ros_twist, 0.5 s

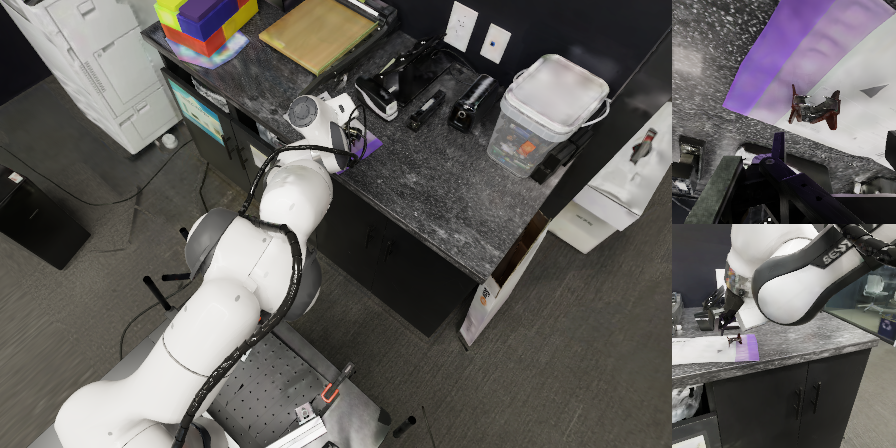R 813 325 75, 54 15 -83, -39 92 -9, 74. Camera 215 -209 1060, 33 31 -89, 68 -73 0

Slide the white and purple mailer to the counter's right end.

twist: {linear: {x: -0.035, y: 0.022, z: -0.018}, angular: {x: -0.47, y: -0.04, z: 0.55}}
gripper: {position: 0.080}
